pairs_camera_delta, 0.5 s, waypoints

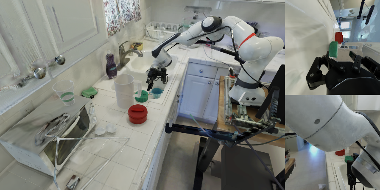R 39 -59 1244, -33 75 -57, -9 -63 -77, 85. Camera 780, 0 -78 -62

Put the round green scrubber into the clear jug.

position x=-31 y=+42 z=-15 rotation rx=-2.8 ry=-0.5 rz=+2.5 grip=-1
